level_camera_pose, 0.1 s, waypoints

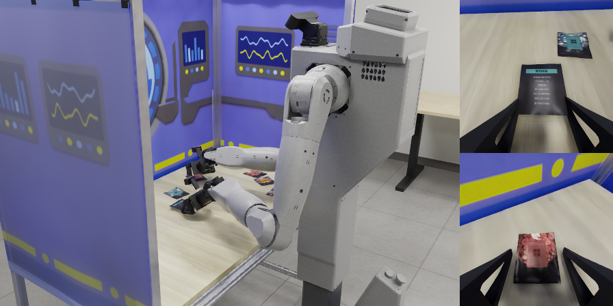R -161 854 2062, -35 64 68, 89 0 46, 88. L -170 870 1724, -62 65 45, 58 -1 81, 75. Camera 884, 0 34 94, 100 0 0
R460713765465564568589500546088 L458717681438565545558499581075

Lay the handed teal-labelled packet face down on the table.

R459714764464564568588500547090 L458717681439565545559499581069
